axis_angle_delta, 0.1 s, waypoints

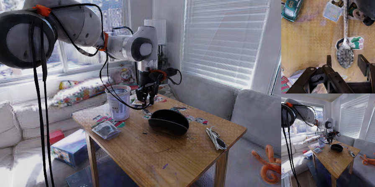R 671 52 50, -1 -1 -100, -100 -5 1, 52. Camera 125 -460 415, 64 66 -38, 71 -70 -2

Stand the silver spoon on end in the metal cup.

position: -1.1 0.2 -0.1; rotation: 0.14 -0.08 0.99 1.5; gripper: 5.2
